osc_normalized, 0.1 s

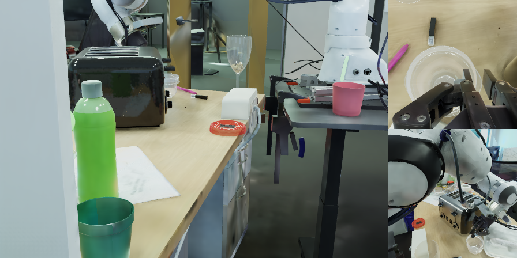R 580 -21 73, -60 19 -78, 34 94 -3, 22. Camera 355 1415 344, 7 -95 -29, -100 -8 0

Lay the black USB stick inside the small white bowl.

[0.010, -0.003, 0.014, 0.000, 0.000, 0.000, 0.51]
